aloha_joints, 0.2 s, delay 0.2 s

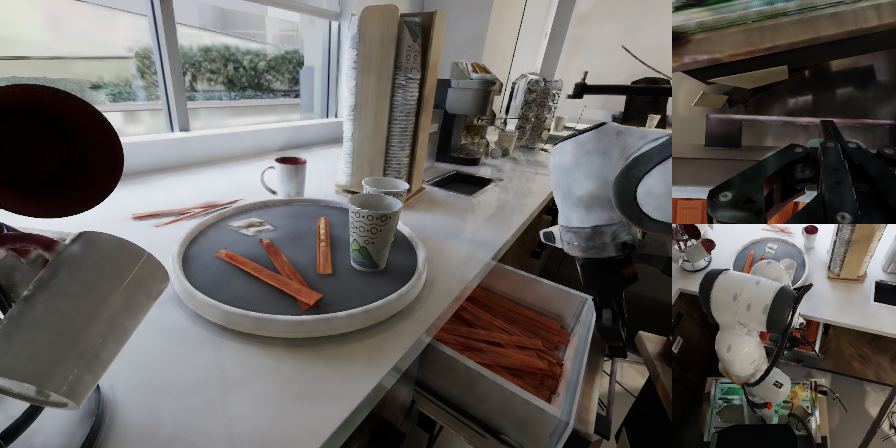R joints -28 -3 7 -167 -5 141 -5, 206 -92 144, -39 8 -92, 21 98 -1, 0. Camera 430 458 515, 41 -81 -41, -88 -46 4
[-0.495, -0.052, 0.128, -2.907, -0.090, 2.460, -0.080, 0.00]

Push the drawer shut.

[-0.488, 0.048, 0.133, -2.760, -0.048, 2.589, -0.089, 0.00]
